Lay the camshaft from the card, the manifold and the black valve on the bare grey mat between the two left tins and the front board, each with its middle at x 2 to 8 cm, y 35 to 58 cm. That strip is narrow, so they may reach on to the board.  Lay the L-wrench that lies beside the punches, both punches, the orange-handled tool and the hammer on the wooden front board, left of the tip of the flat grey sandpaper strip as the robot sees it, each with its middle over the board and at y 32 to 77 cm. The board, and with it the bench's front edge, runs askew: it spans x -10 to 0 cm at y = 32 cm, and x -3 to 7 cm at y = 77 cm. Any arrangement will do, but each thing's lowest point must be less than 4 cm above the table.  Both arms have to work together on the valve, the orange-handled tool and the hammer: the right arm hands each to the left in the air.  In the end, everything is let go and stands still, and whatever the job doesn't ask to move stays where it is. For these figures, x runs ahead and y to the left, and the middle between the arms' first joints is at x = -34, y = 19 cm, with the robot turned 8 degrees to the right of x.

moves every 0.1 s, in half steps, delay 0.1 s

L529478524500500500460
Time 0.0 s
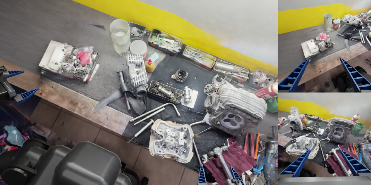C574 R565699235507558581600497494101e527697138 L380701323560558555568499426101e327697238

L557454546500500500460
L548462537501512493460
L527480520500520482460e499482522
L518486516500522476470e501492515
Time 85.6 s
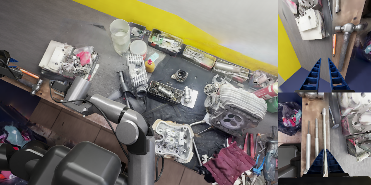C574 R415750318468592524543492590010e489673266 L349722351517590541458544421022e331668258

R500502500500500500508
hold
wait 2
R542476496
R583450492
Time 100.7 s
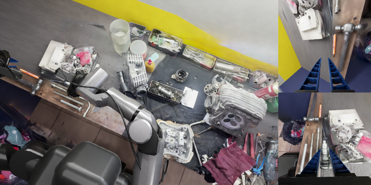C574 R411743330450582529536489593029e496674266 L349722351517590541458544421022e331668258

R494548507518490476490e459498497
R503518505508496489490e484500499
R503504505
R504502503
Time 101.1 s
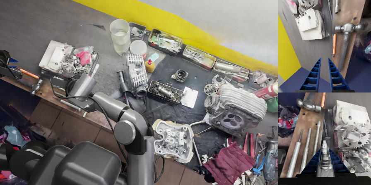C574 R410748330457584534531478593029e489674266 L349722351517590541458544421022e331668258

R504502503
R504502503
R505502502
R504502503
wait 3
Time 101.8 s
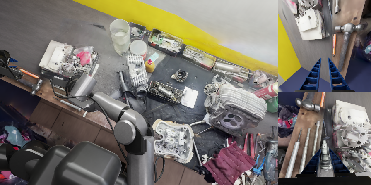C574 R410748331457584534531478593029e489674266 L349722351517590541458544421022e331668258

hold
R499500498500500500514
R500500500500500500512
R499500498500500500509
hold
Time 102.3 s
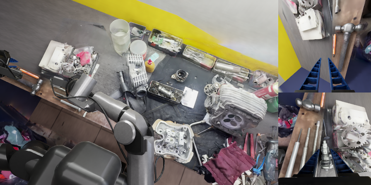C574 R410748331457584534531478593038e490673266 L349722351517590541458544421022e331668258

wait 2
R522458494
R541416488
R552394498501512511500
R555400501499522522500e589466483
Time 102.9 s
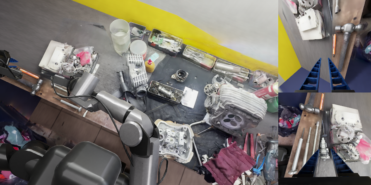C574 R417735329456583535534479592038e498667264 L349722351517590541458544421022e331668258

R562406504500526524537e594478478
R562408504498526525537
R564408505500524524523
R566408509500526524505
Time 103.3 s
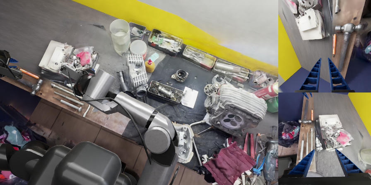C574 R430717331450575544555488583075e515661259 L349722351517590541458544421022e331668258

R568410512500526524500e569496468
R569412514500526524500e565506469
R572418517498526525500
R576420520500526524500
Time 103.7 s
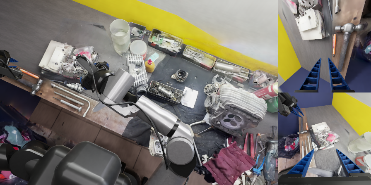C574 R444698334447566554571499571075e528659251 L349722351517590541458544421022e331668258

R579422523500528524500
R581424526500526524500
R548456517501514515500e523510487
R516486506500506504500e509512500
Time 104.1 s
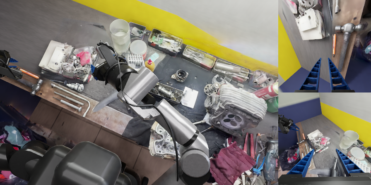C574 R459684338448557563581510558075e535658246 L349722351517590541458544421022e331668258

R496504497
R495500498
hold
hold
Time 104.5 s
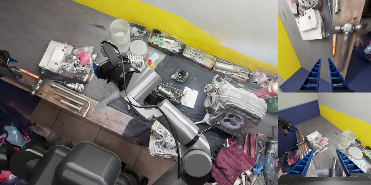C574 R458685338448558563581510558075e537661246 L349722351517590541458544421022e331668258

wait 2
R538508520498508501500e509512500
R640534563493534499500e526538499
R773580593480566496500e544568495
R697562558485548501500e531550495
R735596525478556501500e536558488
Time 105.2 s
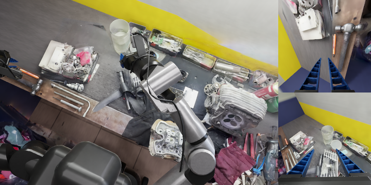C574 R496696351471565570595513528075e541669245 L349722351517590541458544421022e331668258

R821644489464576495500e542574480
R742620479471558498500e530554484
R676606451474546501500e521542484
R644582448478538499500e516534488
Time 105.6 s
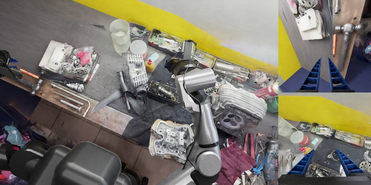C574 R543717348500578563599511487075e547679242 L349722351517590541458544421022e331668258

R597560461485524501500e513522490
R514510493
R498496501
R500496500
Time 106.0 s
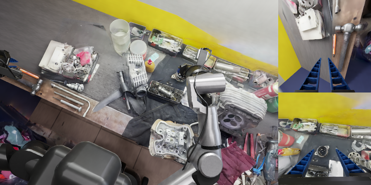C574 R555725343506582556596510475075e549682241 L349722351517590541458544421022e331668258

hold
hold
R490540502496500500500e495514509
R467620505487500501500e487542519
R457648498483500501500e484552523
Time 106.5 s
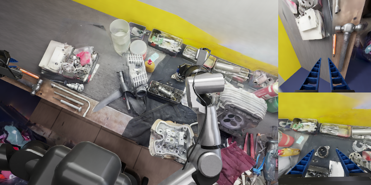C574 R553734344506583555596510475075e548684242 L349722351517590541458544421022e331668258

R474590492487500501500e491530513
R495522498
hold
hold
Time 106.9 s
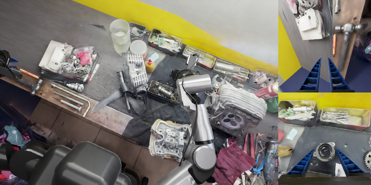C574 R550745343505586550596509474075e547689244 L349722351517590541458544421022e331668258

hold
hold
R499500498500498500460
R499500498500500500460
R500500500500500500460
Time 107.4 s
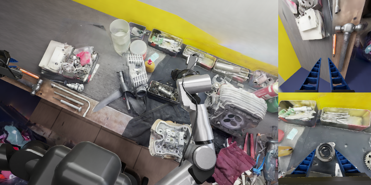C574 R549745343505586550596509474058e547689244 L349722351517590541458544421022e331668258

R500500500500500500460
R500500500500500500460
R500500500500500500460
R496456500500502500490
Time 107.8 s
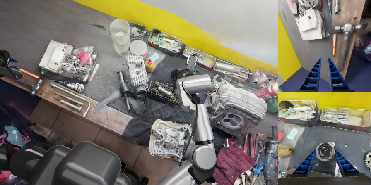C574 R549745343505586550596509474058e547687244 L349722351517590541458544421022e331668258

R488412499500504500490
R474382506511494495490
R466382507521482492490
R448396502519480493490
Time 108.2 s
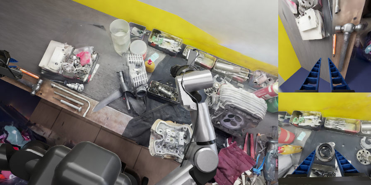C574 R545726343505584555598508479058e547681243 L349722351517590541458544421022e331668258

R436402501516482492490
R421406502516482492490e499452487
R418410499514482493490e495452489
R417418497514484491490
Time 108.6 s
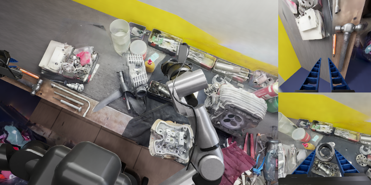C574 R530708343501577564600505492058e547673240 L349722351517590541458544421022e331668258

R412422497514484493490
R406424498514484493490
R404424498514484496490
R402428497513484494490e471454509
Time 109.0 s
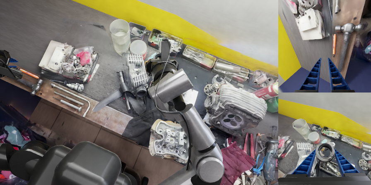C574 R512693342497571571600500503058e544666241 L349722351517590541458544421022e331668258

R402430497513486494490e467450509
R399432497513486494490
R398434495513486494490
R438462496507490497490
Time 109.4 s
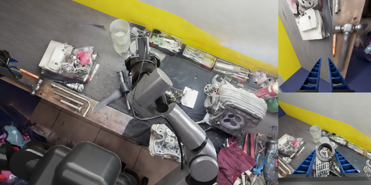C574 R493680342493565576599496512058e538659244 L349722351517590541458544421022e331668258

R478484499
hold
hold
hold
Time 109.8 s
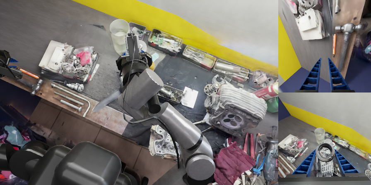C574 R490678341492564576599496514058e534658246 L349722351517590541458544421022e331668258

hold
R479518503497496499490e493502508
R431566508489488501490e473508528
R368630506478476501490e449520551
R328682490470468501490e427530565
R315712463464466499490e414538567
